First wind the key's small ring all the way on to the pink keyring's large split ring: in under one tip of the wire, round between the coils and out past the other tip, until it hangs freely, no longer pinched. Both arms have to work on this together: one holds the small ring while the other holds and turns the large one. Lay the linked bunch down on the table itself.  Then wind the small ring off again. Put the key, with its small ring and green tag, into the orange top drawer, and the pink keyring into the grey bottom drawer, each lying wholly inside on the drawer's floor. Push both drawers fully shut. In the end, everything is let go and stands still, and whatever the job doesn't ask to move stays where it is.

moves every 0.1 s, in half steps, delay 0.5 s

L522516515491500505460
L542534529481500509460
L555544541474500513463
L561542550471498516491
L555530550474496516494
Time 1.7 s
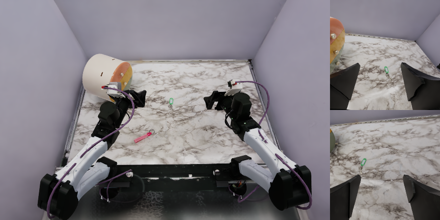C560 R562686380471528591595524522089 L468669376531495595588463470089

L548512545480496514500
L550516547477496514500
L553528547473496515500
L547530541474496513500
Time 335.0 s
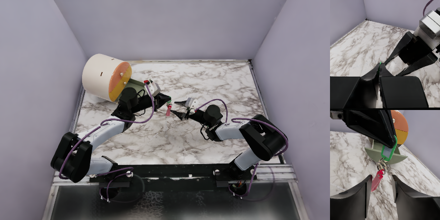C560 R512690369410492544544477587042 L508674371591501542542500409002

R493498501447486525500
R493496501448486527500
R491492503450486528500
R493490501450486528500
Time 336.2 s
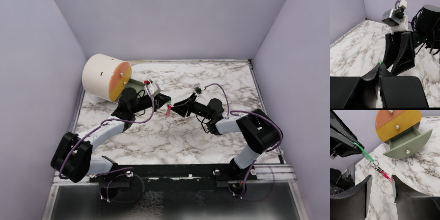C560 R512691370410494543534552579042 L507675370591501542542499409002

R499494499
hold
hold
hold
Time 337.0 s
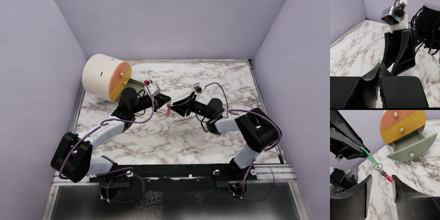C560 R511689370409490540530550581042 L507675370591501542542499409002

R500508486499544499500
R506508483500554497500
R514506498500562497500
R521508508500566494500
R524512511499568493500
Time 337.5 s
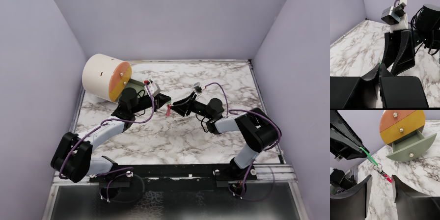C560 R511689371410490543533551580042 L507675370591501542542499409002

R527516511499570493500
R528516509499570493500
R532518508497572491500
R534516509497572491500
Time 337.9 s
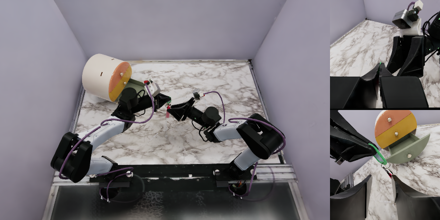C560 R508688366421488560547551572042 L507675370591501542542499409002

R531514512499572493500
R529506516500556494500
R529498516502540496500
R532496514502524496500
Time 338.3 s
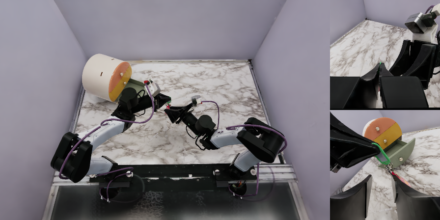C560 R507689364439489578564551558042 L507675370591501542542499409002

R524496508503516497500
R514498503503510497500
R511498503502506496500
R506502500
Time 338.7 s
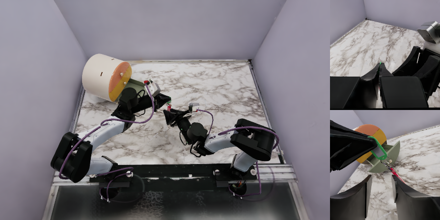C560 R507691364459491591577549540042 L507675370591501542542499409002

R501504499
R500504497
R500504497
R500504497
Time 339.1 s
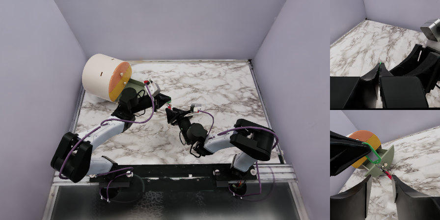C560 R510690366465490593579549536042 L507675370591501542542499409002

hold
hold
hold
hold
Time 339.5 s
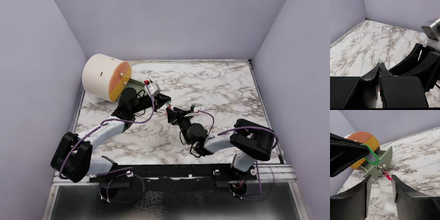C560 R510690366465490593580548535042 L507675370591501542542499409002

hold
hold
hold
hold
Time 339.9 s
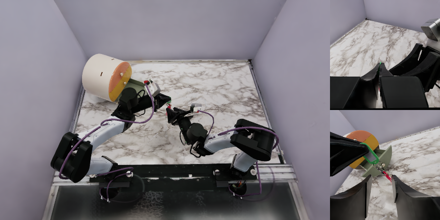C560 R511690366465491593581548535042 L507675370591501542542499409002

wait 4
L500500500500492500498
L499500501500486500498
L499500501500480500498
L498498504500476500498
L497502508500474500498
L495506510499472501498
L494508511497470503498
L494506511499470501498
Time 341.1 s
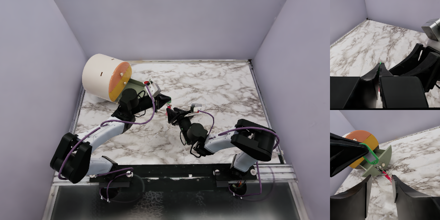C560 R511690366465491593581547535042 L508675370589501545545500411002

L493506513499470501498
L491510511497470503498
L490510512497470503498
L491508511497470503498
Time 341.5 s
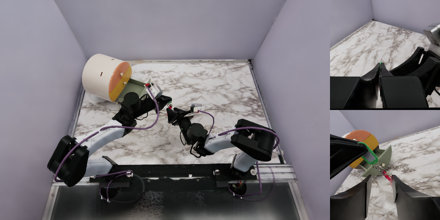C560 R511690366465491593581547535042 L508674369584500554554500416002

L490508510497476503498
L488510511497482503498
L490510510497488503498
L490510507496492504498
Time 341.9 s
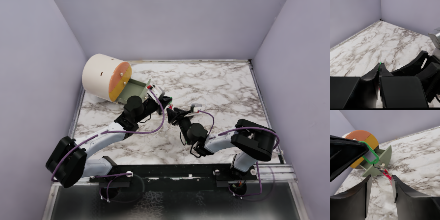C560 R511690366465491593581547535042 L509674370578499563563501422002

L494510503497494503498
L496510501497496503498
L499508501
L500506500
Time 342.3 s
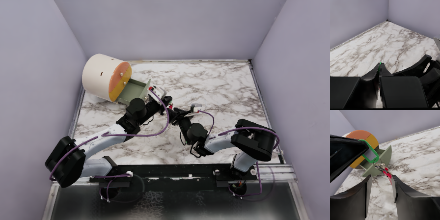C560 R511690366465491593581547535042 L508674370572499569569501428002

L501506499
hold
hold
hold
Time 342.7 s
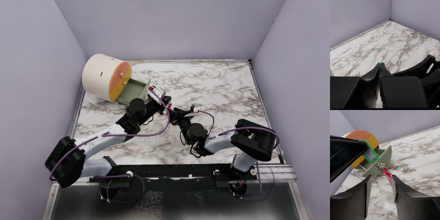C560 R511690366465491593581547535042 L507674371571500571571501429002

hold
hold
R500498500501500501492
R500498500501498501492
